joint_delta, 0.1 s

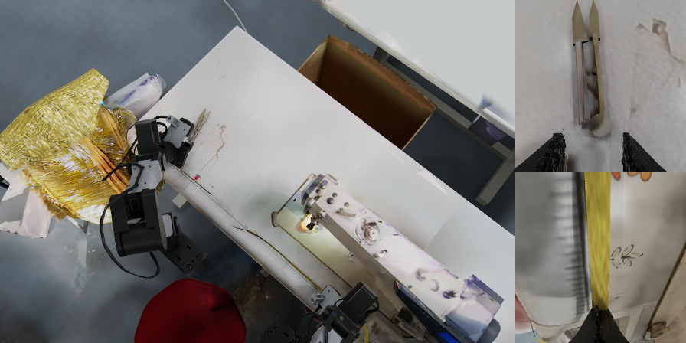R joints -3 52 23 -44 15 -94, 166 -284 25, 25 -28 -93, 96 0 26, 2. L joints 50 73 24 -8 26 32, 233 387 31, 65 8 -75, 16 -99 3, 39. Camera -8 -98 1341, 23 20 -95, 65 -76 0

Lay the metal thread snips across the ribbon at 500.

R500500500500500500498 L454513526547451423501
